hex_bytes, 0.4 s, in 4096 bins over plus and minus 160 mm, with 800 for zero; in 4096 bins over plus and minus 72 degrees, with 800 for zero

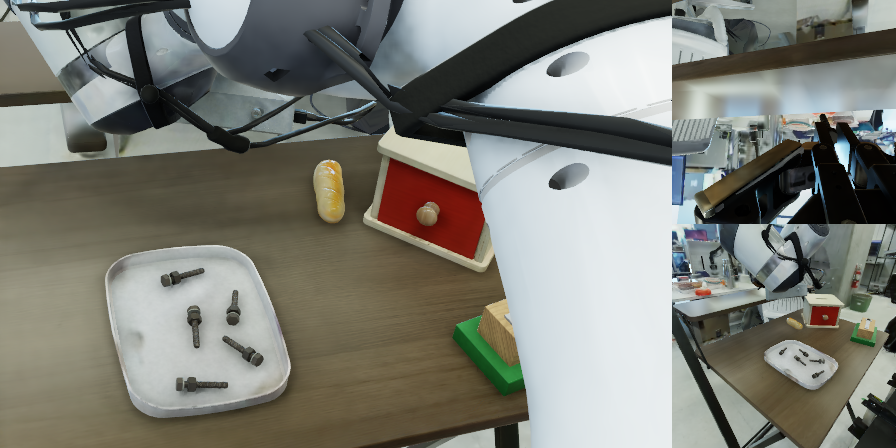R -37 518 941, 2 53 85, -100 2 1, 13. Camera 690, 9 63 77, 99 -15 0

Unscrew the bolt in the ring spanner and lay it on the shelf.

8468038277FA7FF7FAFEC
